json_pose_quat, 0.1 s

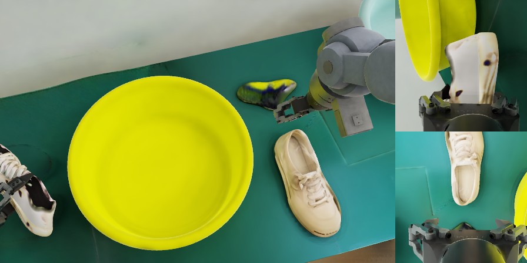R 480 -263 180, 22 -1 -98, -17 98 -5, 103. L 392 330 109, 70 -51 -51, -29 45 -84, 83. Camera 106 -12 943, 42 -3 -91, -8 -100 0
{"right": {"position": [0.480, -0.263, 0.180], "rotation": [0.109, -0.088, 0.990, -0.015], "gripper": 0.103}, "left": {"position": [0.392, 0.330, 0.109], "rotation": [0.268, -0.315, 0.809, -0.417], "gripper": 0.083}}

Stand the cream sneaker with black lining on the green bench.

{"left": {"position": [0.392, 0.329, 0.091], "rotation": [0.275, -0.317, 0.799, -0.431], "gripper": 0.041}}
